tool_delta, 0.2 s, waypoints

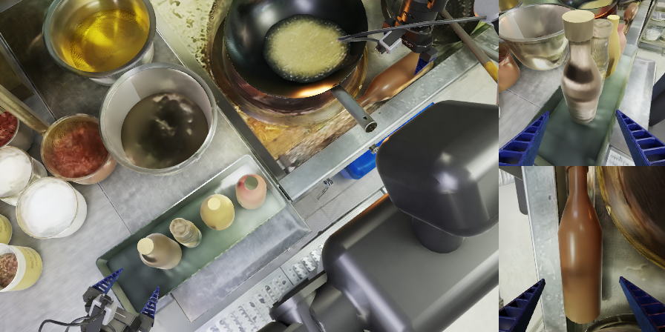R 424 1096 601, 2 95 -32, -57 27 77, 103. L -246 998 8, 38 46 80, 90 0 -43, 91. Camera 1165, 0 97 26, 100 0 0

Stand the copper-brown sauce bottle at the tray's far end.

R501499537501500500500 L500500500500500500501
